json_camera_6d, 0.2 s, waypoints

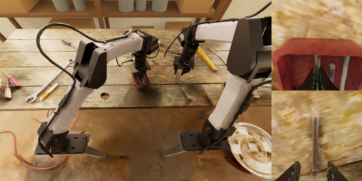R 249 -101 674, 0 54 84, 96 25 -15, 34. L 22 -79 686, -1 54 84, 95 -26 18, 5. Camera 556, 1 -54 -84
{"right": {"position": [0.249, -0.101, 0.674], "rotation": [0.290, -0.802, 0.522, 0.957, 0.246, -0.154], "gripper": 0.034}, "left": {"position": [0.022, -0.079, 0.686], "rotation": [-0.313, -0.800, 0.512, 0.950, -0.257, 0.178], "gripper": 0.005}}

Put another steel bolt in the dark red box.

{"right": {"position": [0.249, -0.101, 0.674], "rotation": [0.290, -0.802, 0.523, 0.957, 0.246, -0.155], "gripper": 0.035}, "left": {"position": [0.023, -0.079, 0.686], "rotation": [-0.312, -0.801, 0.511, 0.950, -0.257, 0.177], "gripper": 0.000}}
